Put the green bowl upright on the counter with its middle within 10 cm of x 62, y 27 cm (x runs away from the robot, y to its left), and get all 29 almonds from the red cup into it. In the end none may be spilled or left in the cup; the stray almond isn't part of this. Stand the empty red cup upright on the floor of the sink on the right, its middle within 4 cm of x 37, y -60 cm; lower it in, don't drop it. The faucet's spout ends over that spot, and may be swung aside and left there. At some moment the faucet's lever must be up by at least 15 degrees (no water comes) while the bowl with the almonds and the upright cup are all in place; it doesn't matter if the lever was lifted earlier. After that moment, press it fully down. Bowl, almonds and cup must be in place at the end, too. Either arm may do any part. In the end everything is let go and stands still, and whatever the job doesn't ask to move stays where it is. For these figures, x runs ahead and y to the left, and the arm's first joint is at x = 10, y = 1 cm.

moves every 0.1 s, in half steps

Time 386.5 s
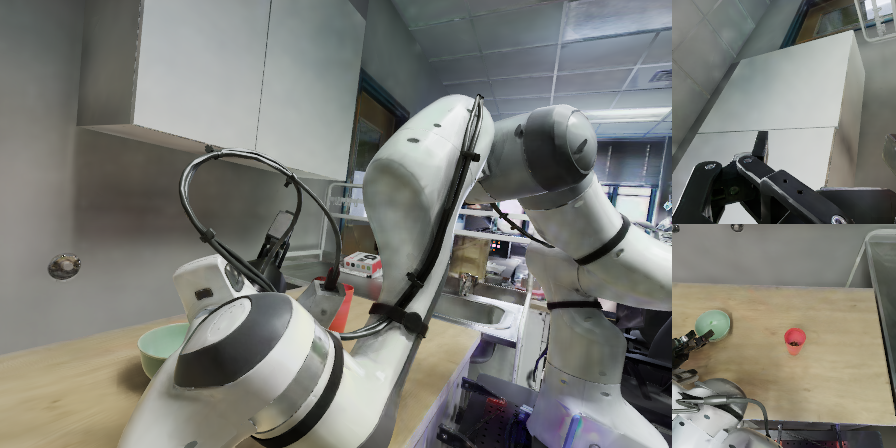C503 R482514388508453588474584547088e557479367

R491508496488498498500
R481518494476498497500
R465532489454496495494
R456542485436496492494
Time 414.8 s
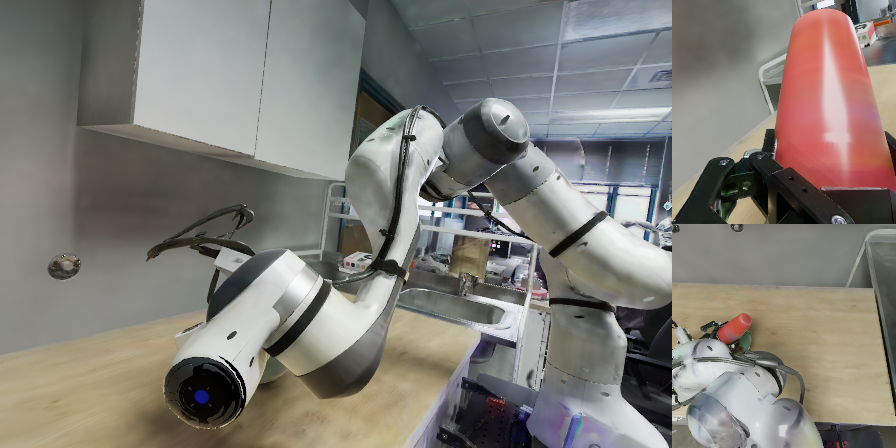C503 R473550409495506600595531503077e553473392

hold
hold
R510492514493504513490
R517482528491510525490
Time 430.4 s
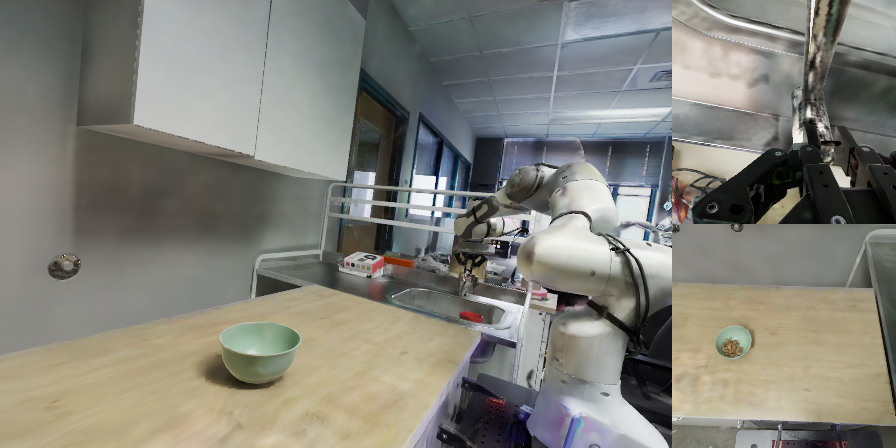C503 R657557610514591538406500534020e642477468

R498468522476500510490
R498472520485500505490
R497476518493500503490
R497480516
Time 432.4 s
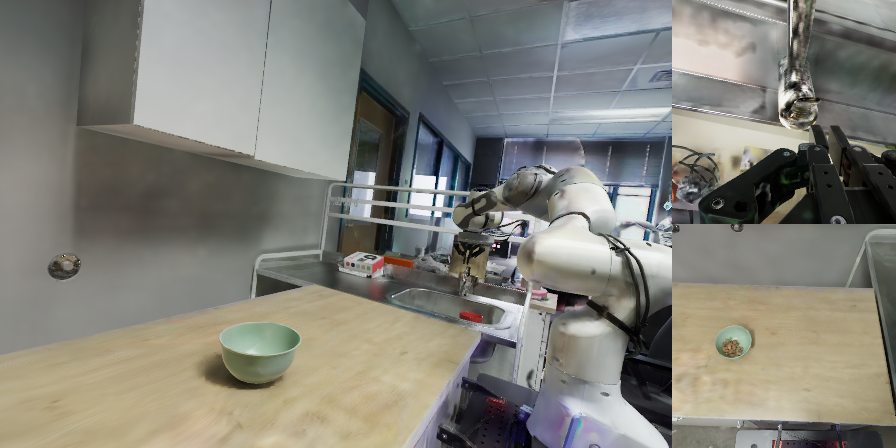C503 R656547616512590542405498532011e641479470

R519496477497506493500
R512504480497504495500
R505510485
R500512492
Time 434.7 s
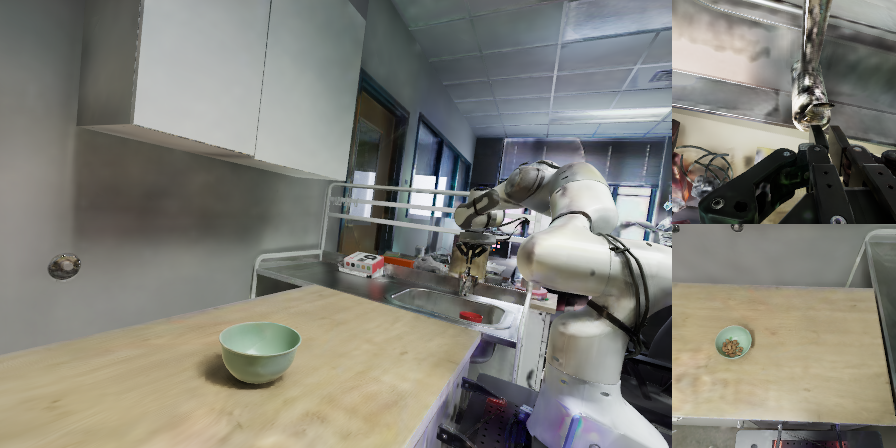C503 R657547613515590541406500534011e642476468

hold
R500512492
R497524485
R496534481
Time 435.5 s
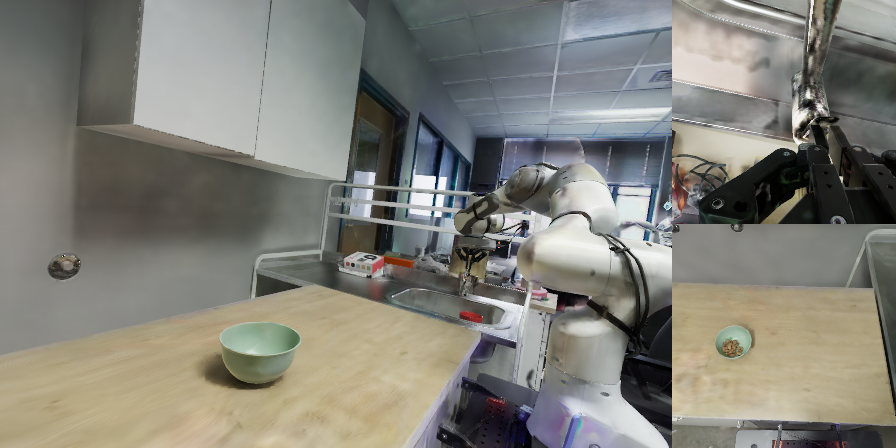C503 R657553612515590541406501533011e642477468

R496544477
R498536479
R499536482
R499534484
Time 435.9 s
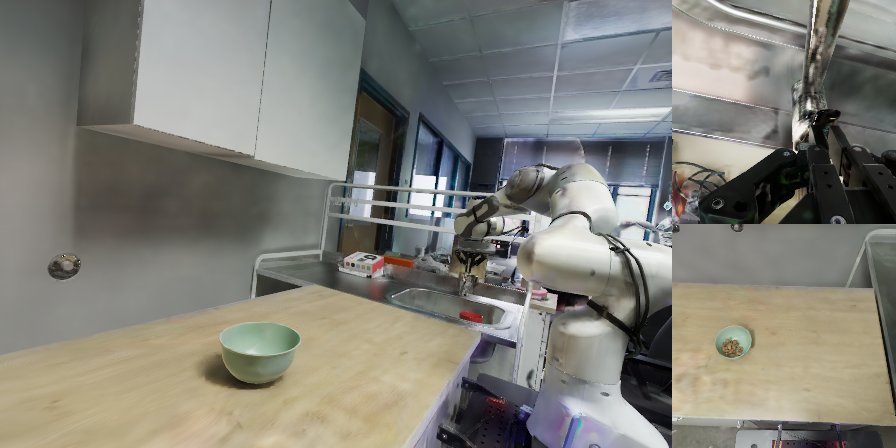C503 R657556612515590540406501533011e642477468

R501534484
R501536484
R501536484
R501542484
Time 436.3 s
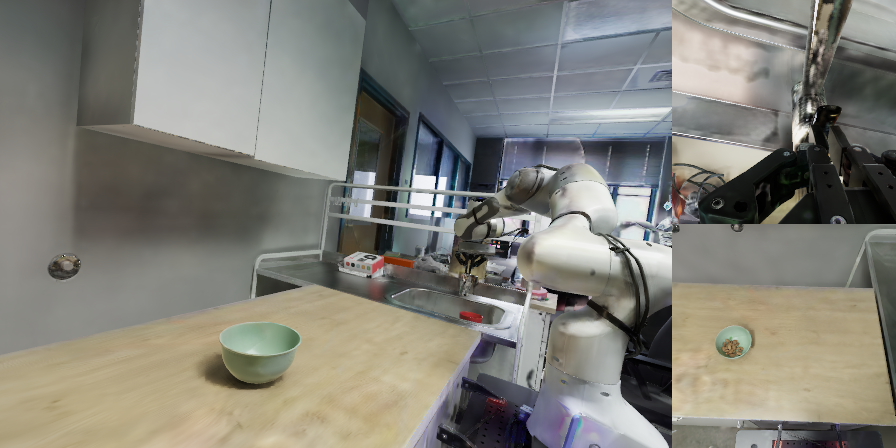C503 R657557612515590541406501533011e642477468

R501544482
R501542482
R500542480
R500542480
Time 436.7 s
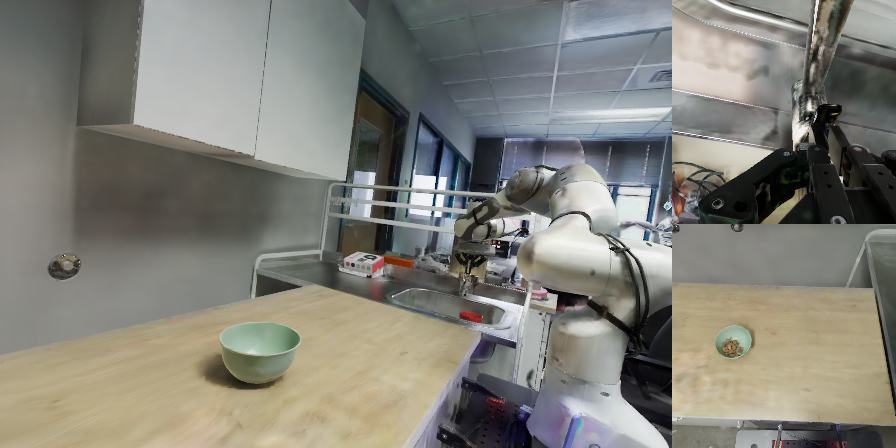C503 R657557612515590542406501533011e642477468

R500542480
R500542480
R500542480
R500542480
R500542480
R499518475
R497492473
R491454464
R485416452495504503500
R462398413487504506525
R436394376480504510525
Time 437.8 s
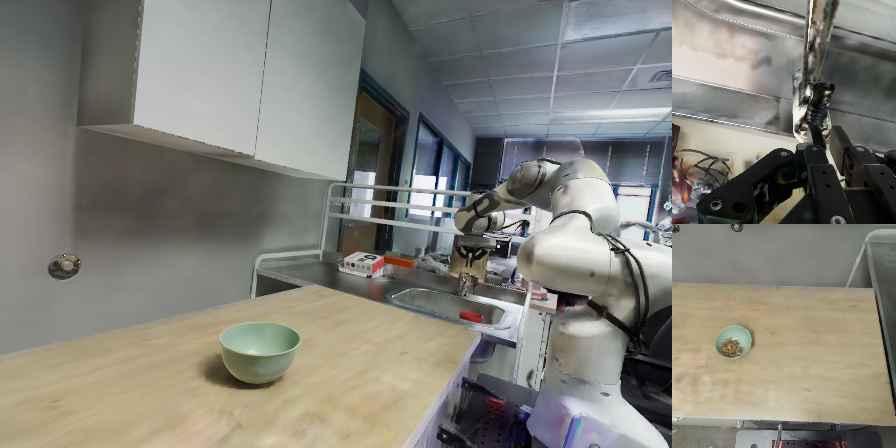C503 R656548610516590541406501533018e641472465

R415410339471502515540
R403426314466502516537
R407440307465502514540
R412450310467500512540
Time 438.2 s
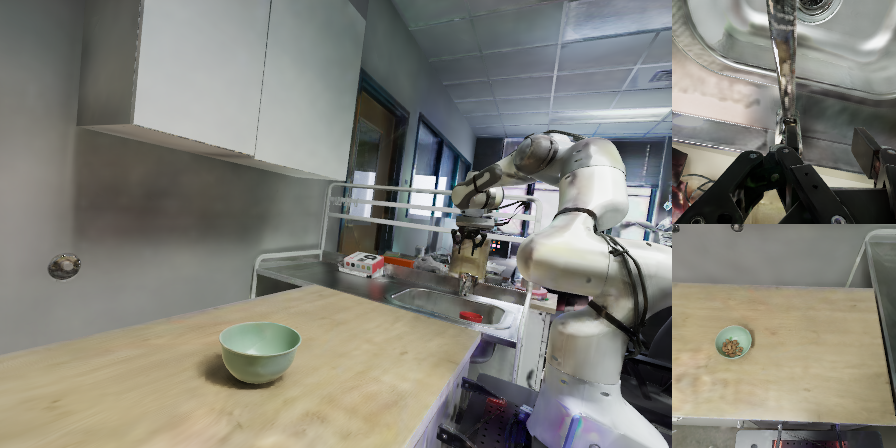C503 R643535591510596527406500534052e638457455

R431466338472500509540
R449478366478500508532
R470494404485500505523
R484504434491500504515
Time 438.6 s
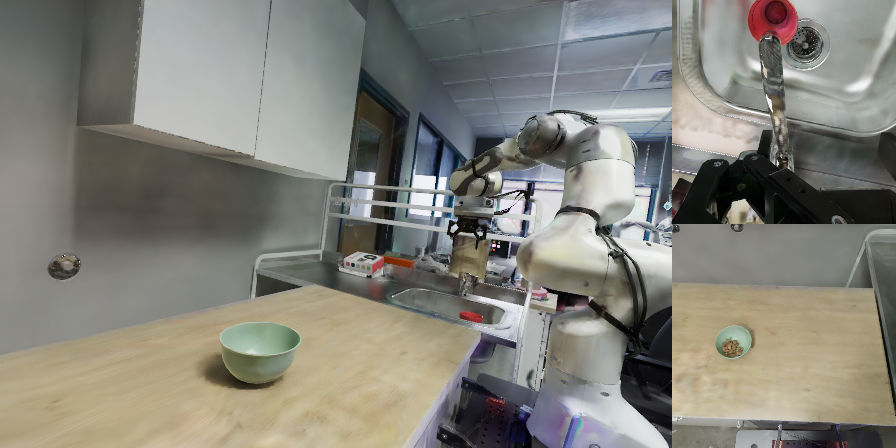C503 R636530578508598519406501535082e635449447

R491508451495500503506
R493510460495500505500
R490506466
R490504468
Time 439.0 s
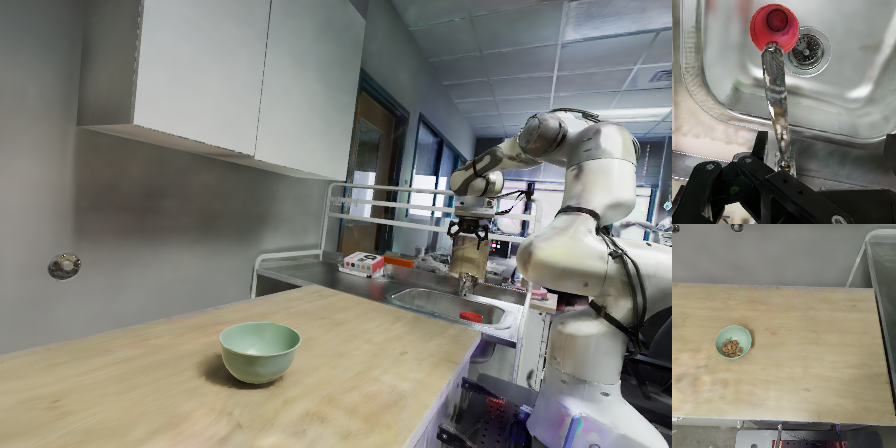C503 R636530576507598517406501535088e635448445

R491502472
R494504477
R497506485
R497506493
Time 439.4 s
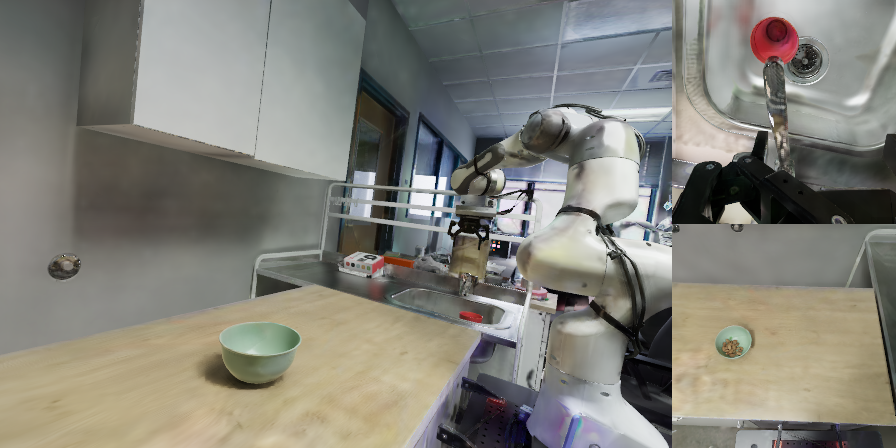C503 R635530572506599516406500535088e634447443

R500504500
R499502506
R500500508
R500500508
R500500508
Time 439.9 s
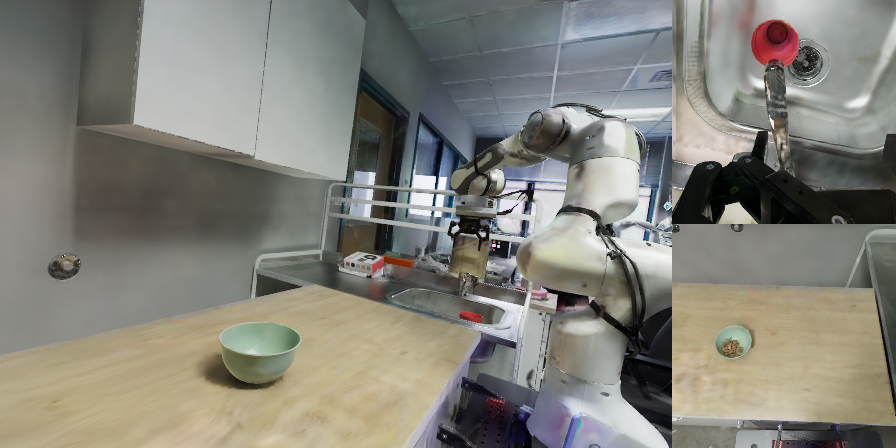C503 R635531571506599516406500535088e634446442

R500500508
R501500506
R499502506
R499502504
R499502504
R499502504
R499502504
R499502504
R499502504
hold
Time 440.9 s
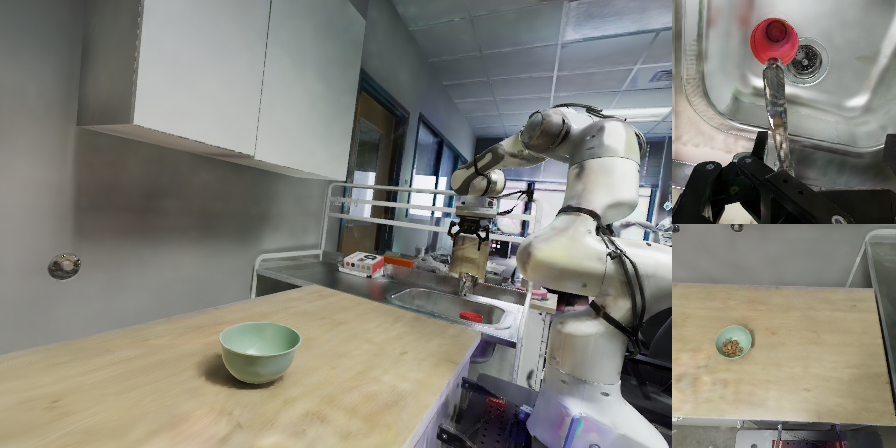C503 R635531572506599516406500535088e634446442

hold
hold
R500498502
R500498502
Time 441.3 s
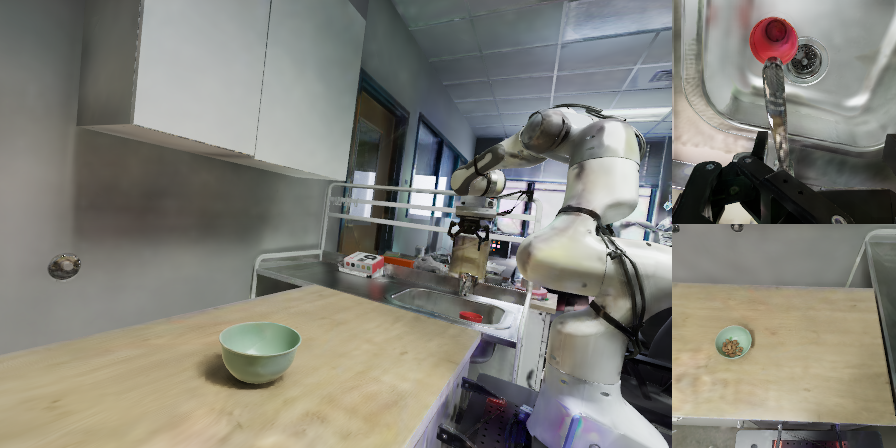C503 R635531572506599516406500535088e634447443

hold
hold
hold
hold
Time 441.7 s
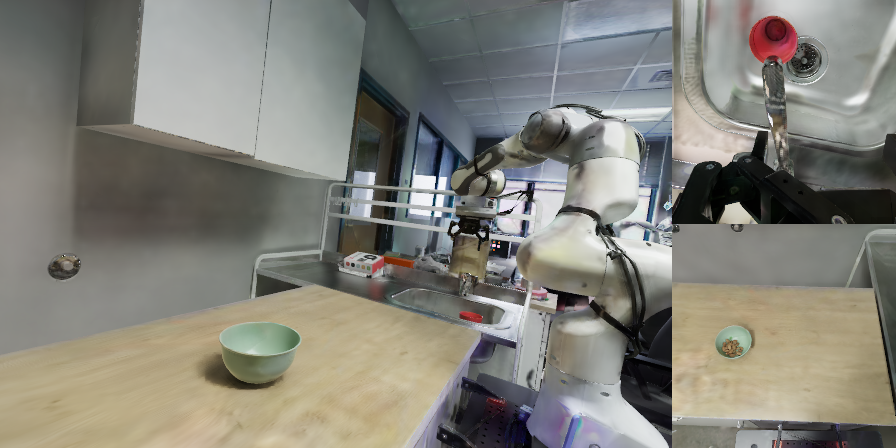C503 R635531572506599516406500535088e634447443

hold
hold
hold
hold
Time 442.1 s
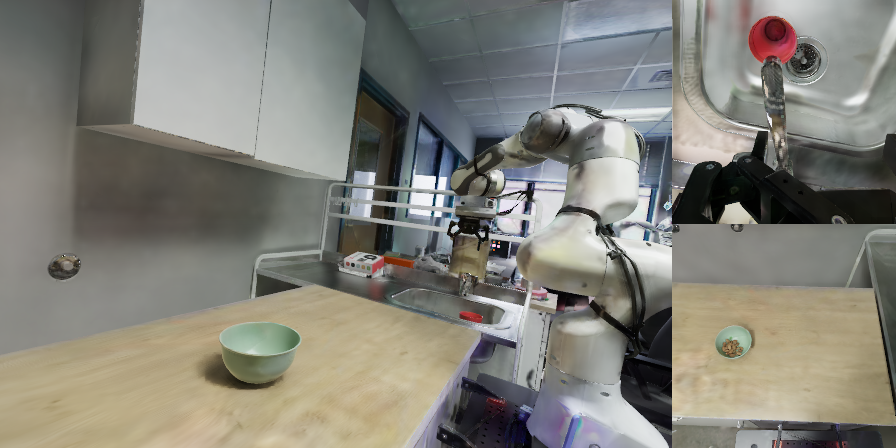C503 R635531572506599516406500535088e634447443

done
